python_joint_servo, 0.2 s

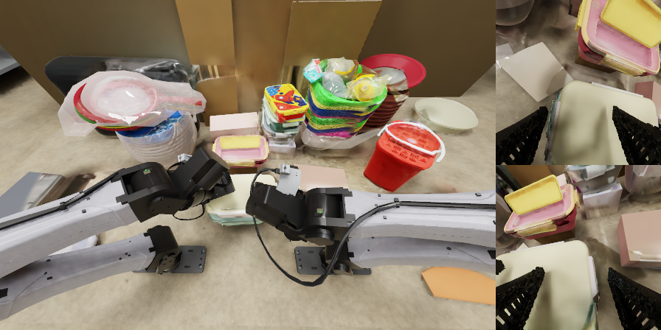R joints 76 54 28 -34 46 72, 171 -61 110, 79 15 -60, -3 -96 -28, 92. L joints -52 46 35 -47 -23 -65, 179 106 116, 60 -14 -79, 21 -92 32, 90. Camera -86 1 553, 62 1 -78, 1 -100 -1
right.servo_j([1.319, 0.946, 0.491, -0.587, 0.807, 1.251])
right.gripper.move(0.092)
left.servo_j([-0.911, 0.806, 0.603, -0.829, -0.398, -1.135])
left.gripper.move(0.090)

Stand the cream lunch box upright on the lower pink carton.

right.servo_j([1.330, 0.953, 0.492, -0.572, 0.828, 1.281])
right.gripper.move(0.093)
left.servo_j([-0.906, 0.795, 0.597, -0.809, -0.424, -1.124])
left.gripper.move(0.091)
